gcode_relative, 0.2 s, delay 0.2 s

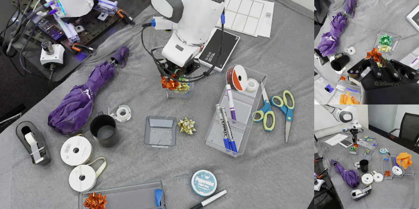R 562 -57 150, -14 -14 -98, 62 76 -20, 25. Camera 832 -431 847, -31 34 -89, 75 66 0

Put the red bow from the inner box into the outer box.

G91 G1 X10.2 Y-21.4 Z0.0 A1.3 B-1.0 C4.5 S0.0
